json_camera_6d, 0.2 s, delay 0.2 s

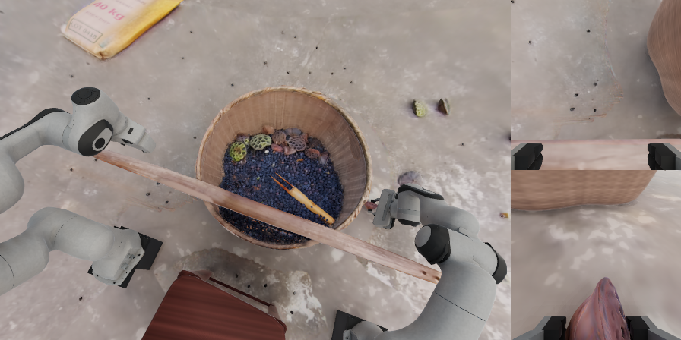R 611 190 1302, -62 -4 78, 40 -87 28, 43. L -443 -87 906, -1 38 93, 94 32 -12, 78. Camera 1310, 0 -40 -92
{"right": {"position": [0.611, 0.190, 1.302], "rotation": [-0.672, -0.489, -0.557, 0.403, -0.872, 0.279], "gripper": 0.043}, "left": {"position": [-0.443, -0.087, 0.906], "rotation": [0.342, -0.868, 0.359, 0.940, 0.320, -0.121], "gripper": 0.078}}

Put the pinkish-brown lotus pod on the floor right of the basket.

{"right": {"position": [0.616, 0.194, 1.311], "rotation": [-0.673, -0.502, -0.543, 0.434, -0.863, 0.260], "gripper": 0.038}, "left": {"position": [-0.443, -0.087, 0.906], "rotation": [0.342, -0.868, 0.359, 0.940, 0.320, -0.121], "gripper": 0.078}}
